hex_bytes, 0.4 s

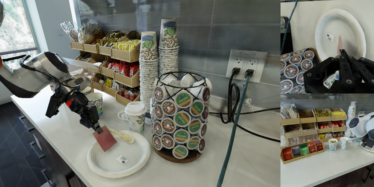R -170 376 491, 60 67 -44, -54 74 39, 2. Camera 453, -2 42 91, 100 4 0

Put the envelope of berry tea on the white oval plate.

80783183E80D80E804FFF
